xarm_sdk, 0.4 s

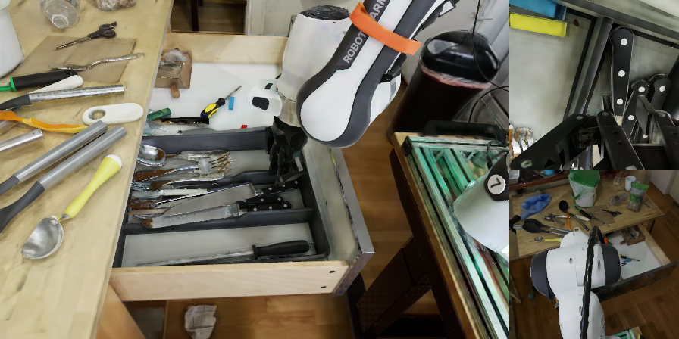R 419 -97 91, 9 4 -99, -40 92 0, 30. Camera 496 359 630, -4 -66 -75, -100 -1 6
arm.set_servo_cartesian([418.5, -97.3, 90.9, 179.8, 5.8, -156.2])
arm.set_gripper_position(288)

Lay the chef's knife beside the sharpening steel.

arm.set_servo_cartesian([411.9, -98.2, 66.3, 179.8, 5.6, -156.1])
arm.set_gripper_position(291)
